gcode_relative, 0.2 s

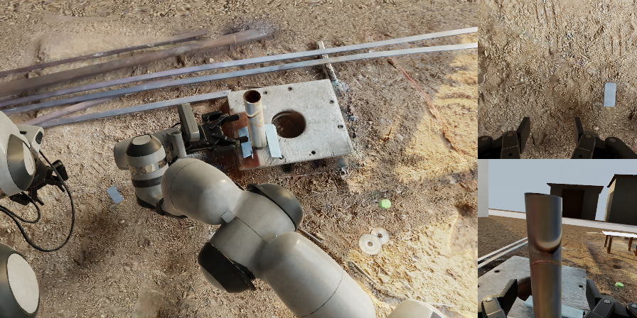R 625 -64 190, 24 -97 -4, -96 -24 10, 81. L 452 448 178, 0 1 -100, 59 -81 -1, 56. Camera -1 -16 1128, 49 -3 -87, -6 -100 0

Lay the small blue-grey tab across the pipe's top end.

T1 G91 G1 X-47.2 Y1.4 Z7.9
T2 G91 G1 X0.0 Y0.0 Z0.0 A0.0 B0.0 C0.0 S56.0
